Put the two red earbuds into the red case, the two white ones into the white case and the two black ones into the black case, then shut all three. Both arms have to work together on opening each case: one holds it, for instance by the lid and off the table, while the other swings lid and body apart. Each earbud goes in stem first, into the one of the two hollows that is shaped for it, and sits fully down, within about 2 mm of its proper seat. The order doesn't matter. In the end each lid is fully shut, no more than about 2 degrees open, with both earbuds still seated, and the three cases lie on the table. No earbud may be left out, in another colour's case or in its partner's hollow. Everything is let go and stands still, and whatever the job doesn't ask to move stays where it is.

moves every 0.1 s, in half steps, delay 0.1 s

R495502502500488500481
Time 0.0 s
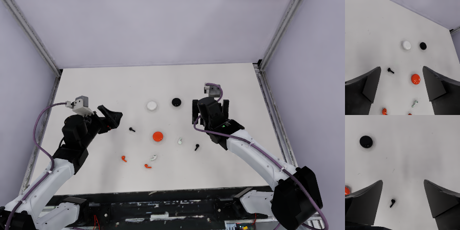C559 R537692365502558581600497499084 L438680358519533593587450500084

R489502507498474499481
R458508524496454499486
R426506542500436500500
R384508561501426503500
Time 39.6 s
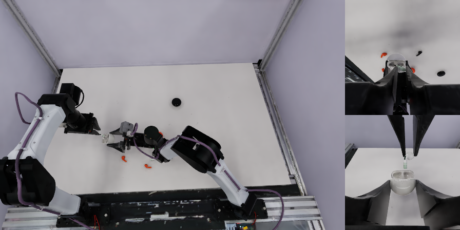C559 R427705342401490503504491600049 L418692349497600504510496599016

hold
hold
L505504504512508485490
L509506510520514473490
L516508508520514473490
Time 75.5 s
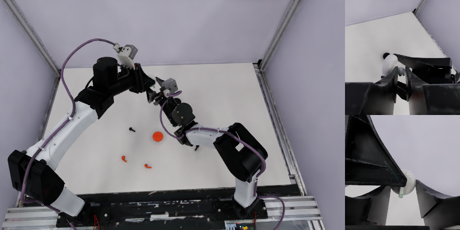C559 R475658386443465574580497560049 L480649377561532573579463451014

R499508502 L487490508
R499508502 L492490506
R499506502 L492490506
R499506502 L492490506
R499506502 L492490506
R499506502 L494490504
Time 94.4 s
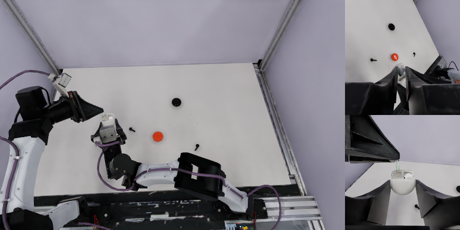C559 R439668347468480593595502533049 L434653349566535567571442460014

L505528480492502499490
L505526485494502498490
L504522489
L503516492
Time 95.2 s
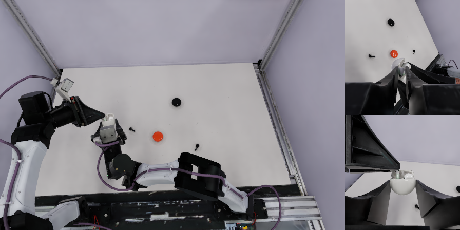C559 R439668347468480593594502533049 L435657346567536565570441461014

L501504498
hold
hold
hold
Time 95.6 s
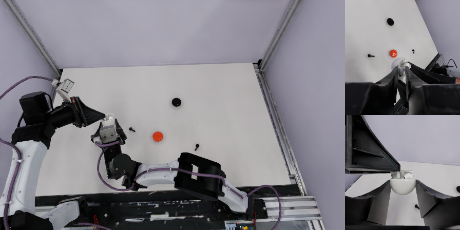C559 R439668347468480593594502533049 L435657346567536565570440461014

hold
L505496498
L511494493
L515490493
L516490491
L518490491
R502506501 L519492488
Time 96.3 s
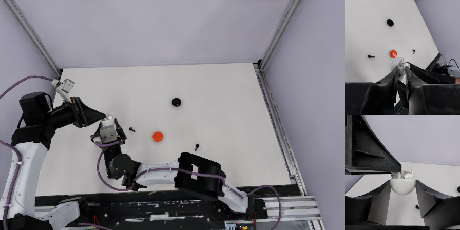C559 R439667347468479592594503533049 L436656346567535565571442459014

R501508503 L517494487
R501508503 L515496486
R500508500 L516500484495498496490
R500508500 L517504482494500494490
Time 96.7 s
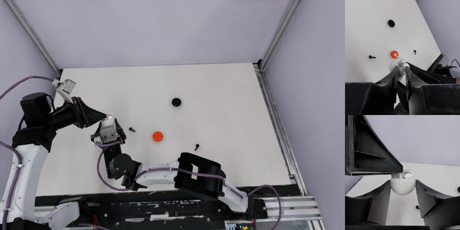C559 R439667347468479592594503533049 L437656345565536567572444459014

R500508500 L515508482494500494490
R500508500 L510510482492500493490
R500506500 L506512487492500493490
R500504500 L503512491492502493490
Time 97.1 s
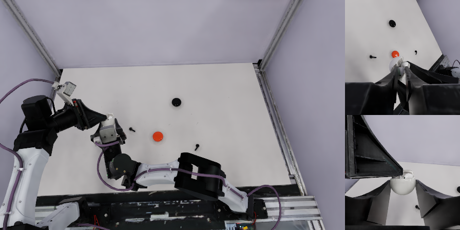C559 R439668347468479593594502533049 L437657344564535568573445460014

L501512492492502493490
L498508495492502493490
L502506494492502493490
L502504494494502494490
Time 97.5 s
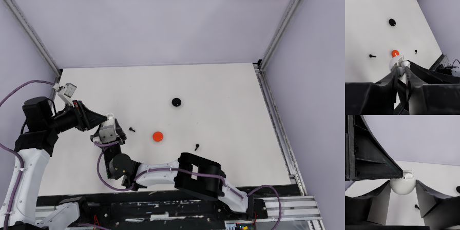C559 R439668347468480593594501533049 L437659344565535568573444460014

L502504494493502495490
L502504494493502495490
L501504496493502495490
L501504496493502495490
L502504494493502495490
L503504497493502495490
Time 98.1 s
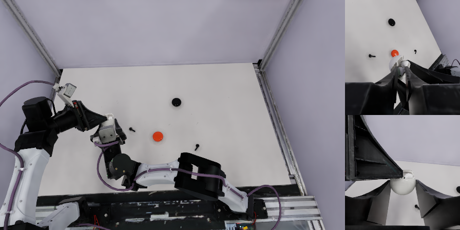C559 R439668346468480593594501533049 L437659344565535567572443460014

L503504497495500496490
L503504497
L501502496
L501502496
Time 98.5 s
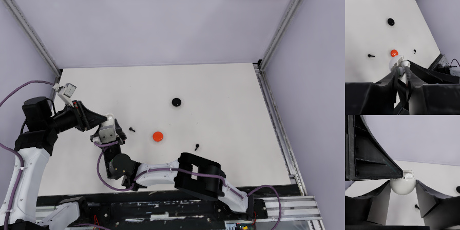C559 R439668346468480593594501533049 L437659344566535567571442460014

L501502496
L501502496
L501502496
L501502496
L501502496
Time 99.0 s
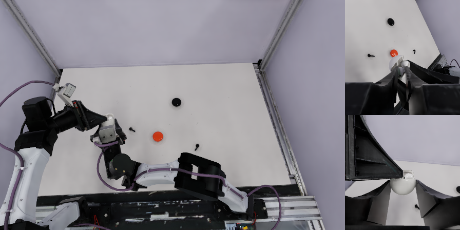C559 R439668346468480593594501533049 L437659344566535567571442460014

L501502496
L501502496
L501502496
L501502496
L501502496
L501502496
L501502498
L501502498
L501502498497502501514
L501504498497502501508
L501502498497502501507
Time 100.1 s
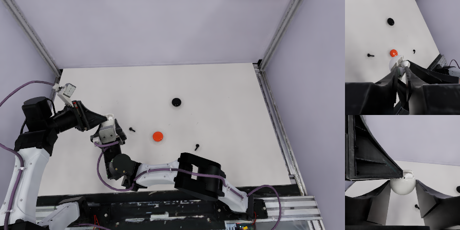C559 R439668346468480593594501533049 L437659344566535566570441460019

R501496503 L497504503
R499494502 L497502503
R499494502 L496502505
R499494502 L496502505
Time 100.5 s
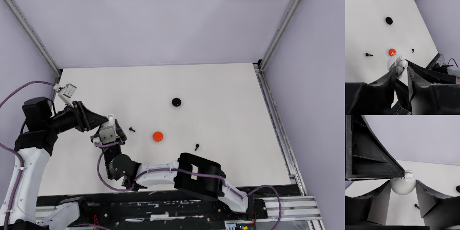C559 R439669346468480593594501533049 L437659343567535565570441460022

R499494502 L495496509
R499494502 L494490513
R499494502 L493480521
R499494502 L491470526
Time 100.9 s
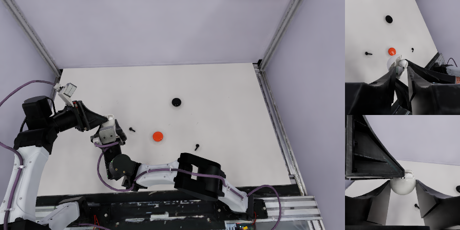C559 R439669346468480593594501533049 L437659343567537564570439462022

R499496502 L489454538508498503500
L485438548513498505500
R496500494 L487442544518498504500
R493502491 L488452534520498505500
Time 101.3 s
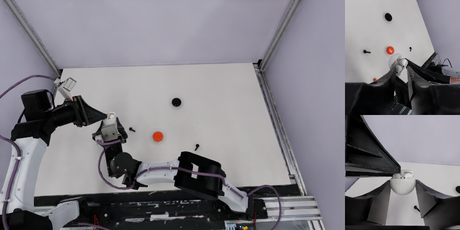C559 R441668348470479593595503531049 L437656346568540562569436466022

R491502490 L490468524520498505500
R491502490 L490472522520498505500
R493502491 L490468524523498506500
R493504491 L491468526523498506500
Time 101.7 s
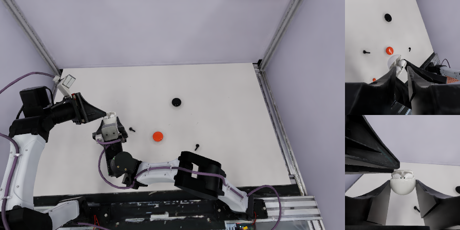C559 R441668348470479593595503531049 L437655347568541561569436467022

R494504492 L491468526523498506500
R495504496 L491470525521498505500
L492478523520498505500
L494486517514498503500
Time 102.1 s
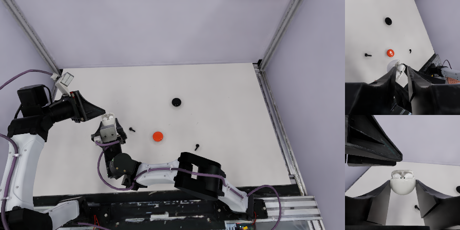C559 R440668347469480593595502532049 L436652348567538563569438464022

L496492511510498501500
L497496508
hold
L501504498
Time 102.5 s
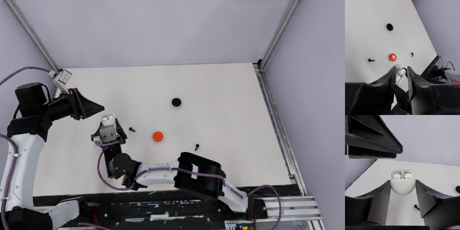C559 R440668347469480593595501532049 L435650350567535566570441460022

L501506496
L501508496
L499508496
L499508496
L501508496
L501508496
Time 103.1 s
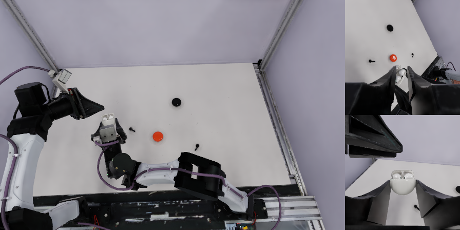C559 R439668347469480593595501532049 L435650350567535566570442460022

L501506496
hold
hold
hold
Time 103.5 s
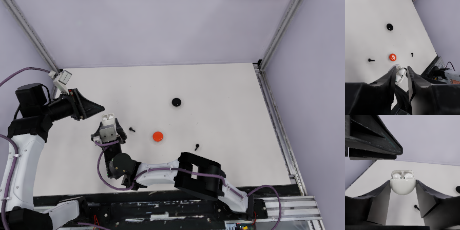C559 R439668347469480593595501532049 L435651350567535566570441461022

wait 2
R518512502495496496490 L501502515
R535524504488494492490 L503502528
R570550501483492488490 L503500558
R597564495479490486490 L500498585
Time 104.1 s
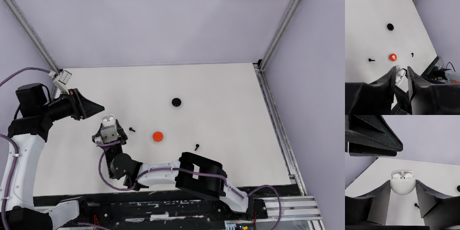C559 R441671347466483592594500535049 L435652351566536566571440462022

R615572493479492488490 L501486589506498502500
R614580489479492493490 L502478579509498503500
R611588486479494493490 L504474550512500502500
R609594485479494493490 L506470532512500502500
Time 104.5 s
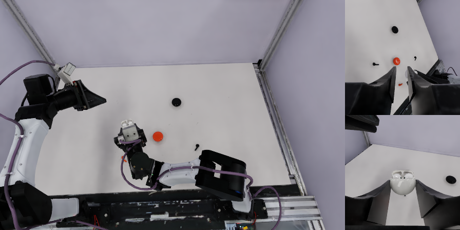C559 R457681346462494592592498538049 L434654361565539566571439466022

R608596482479496493490 L505476521510502501500
R610594483479498495490 L507478517508502501500
R610592483478500497490 L507478515508502501500
R610594483476500496490 L507478515508504501500
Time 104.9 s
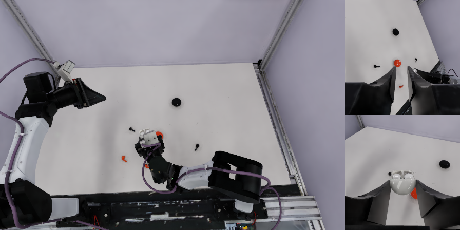C559 R473695343458505591591497542049 L434653363564538566572439466022

R608600480474502495490 L506482513508502501500
R604604475470502494490 L503490510506502502500
R585598474470504494490 L503498503
R566588474468506493490
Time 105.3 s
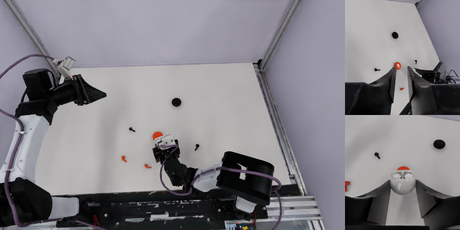C559 R487709341458519589590500543049 L435651365565536567571441463022

R545576473462506489490
R537572473453506482490
R537564473456506480490
R530554474462506482490
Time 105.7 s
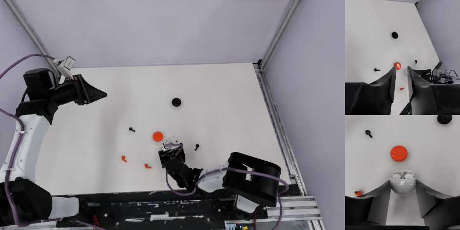C559 R492720337459536584590504543049 L435651365565536567571441462022

R530550474466504482490
R532546475469504481490
R527532484472506484490
R525530483472504484490
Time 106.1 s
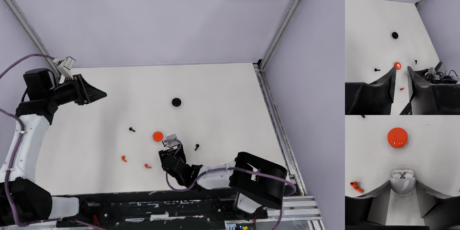C559 R493725333461551577591506542049 L435651365565536567572441463022

R525530488474504483490
R527528488477504481490
R528522493484504484490
R523514495491504489490
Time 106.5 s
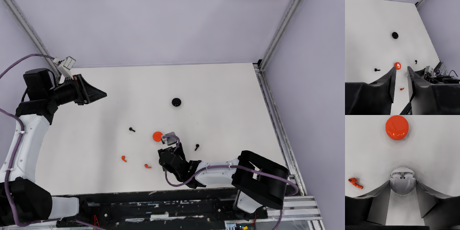C559 R494728331464562569591507541049 L435651365565536567572441463022

R522510499497504490490
R518506502500504494490
R515502505502506494490
R513500506503506497490
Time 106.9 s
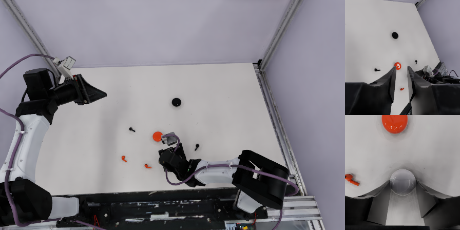C559 R495730330465566566591506541049 L435651365565536567572441462022

R513498506503506497490
R512498508503506497490
R511498506503504497490
R509498505503504497490
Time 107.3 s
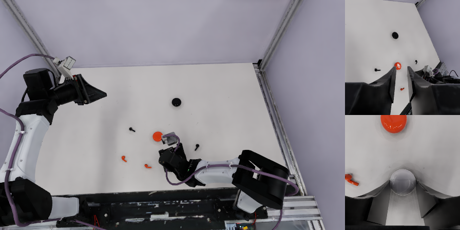C559 R496730330466566567591506540049 L435651365565536567572441462022

R505498504
R503498503
hold
hold
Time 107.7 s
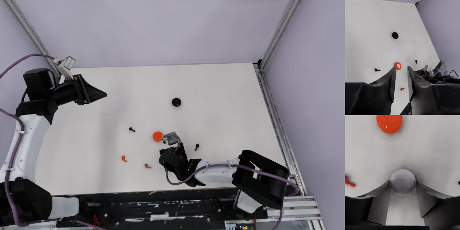C559 R497730331468566568592504539049 L435651365565536567572441462022

hold
hold
R498498499502500501514
R498498499502500501513
R498498499500500500513
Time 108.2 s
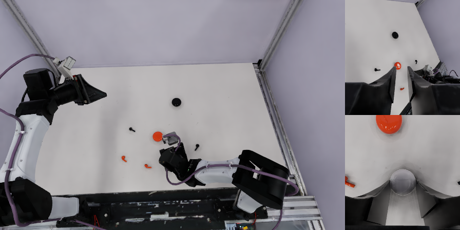C559 R497730331469566568592504539055 L435651365565536567572441463022

hold
hold
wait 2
R498486499
R498472499
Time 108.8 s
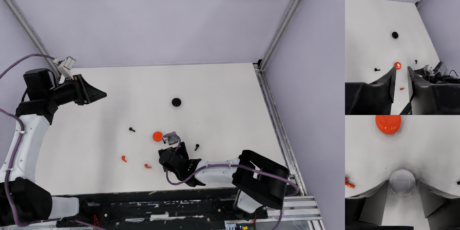C559 R497729331469566568592503539062 L435651365565536567572441463022

R498442499
R500422500
R503438497499486497500
R508464496498472495500
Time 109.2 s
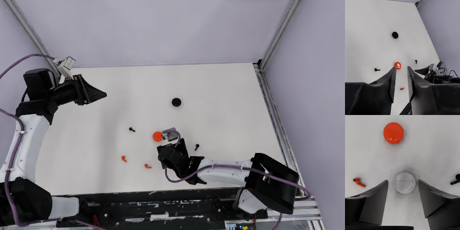C559 R495719332466563570592506539062 L435651365565536567572441463022

R506492496496446488500
R499504497495426483500
R487508500497408484500
R472506501498398489500
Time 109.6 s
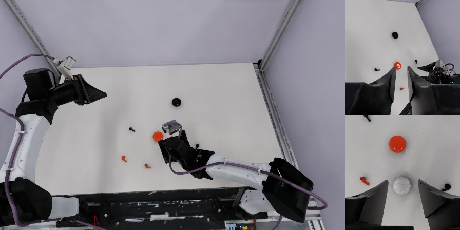C559 R496712336456563564585506553062 L435651365565536567572441463022

R457504508500392494500
R442494514503388499500
R431494521502386501500
R433502517502384501500
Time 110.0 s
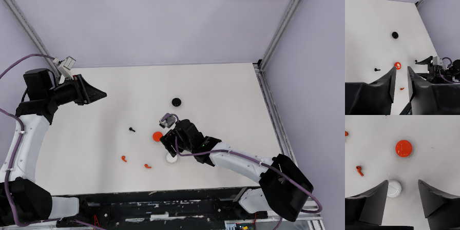C559 R494710342438566543559504581062 L435651365565536567572441463022

R438512513500384500500
R445522506498386499500
R451528500496386501500
R456532493493388502500
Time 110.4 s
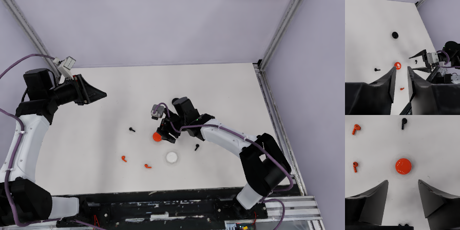C559 R486709353427567513518500598062 L435651365565536567572441463022

R466536482490390503500
R473542474489392502500
R484546461484396503500
R492548451482400502500
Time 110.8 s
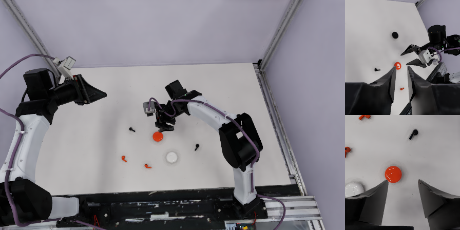C559 R479711361430569483473497596062 L435651365565536567572441463022

R501546437478412503500
R507538426476426502500
R511538426473448503500
R508538429473468503500
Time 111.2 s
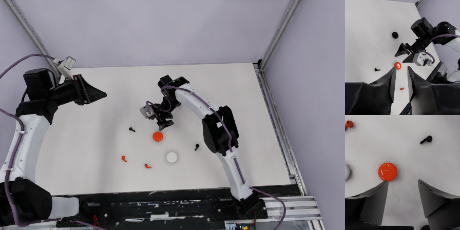C559 R477717361443572459439497579062 L435651365565536567572441463022

R503530437475480506500
R497524448477488507500
R494522451475492506500
R494522451475494504500
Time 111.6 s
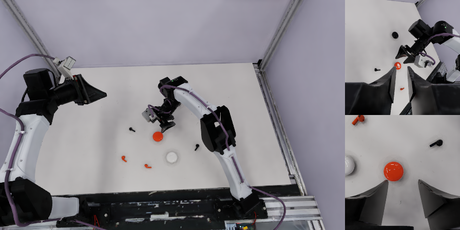C559 R479718359447572454432497573062 L435651365565536567572441463022

R493522453473496503500
R493524453473496503500
R494522456475496504500
R493516464480496504500
